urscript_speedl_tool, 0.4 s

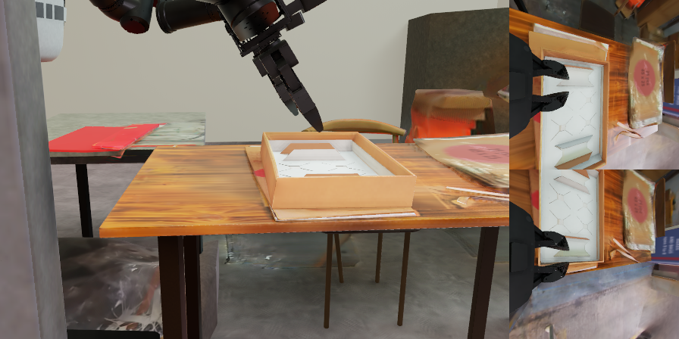R 115 135 863, 53 85 1, 1 0 -100, 28. L 100 151 1193, 51 86 2, 3 0 -100, 30. Camera 292, 0 25 97, 100 0 0

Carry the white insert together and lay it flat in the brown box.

speedl(in_tool([0.000, 0.001, -0.001, 0.00, 0.00, 0.00]), a=5) # right
rq_move(172) # right
speedl(in_tool([0.000, -0.001, 0.000, 0.00, 0.00, 0.00]), a=5) # left
rq_move(171) # left
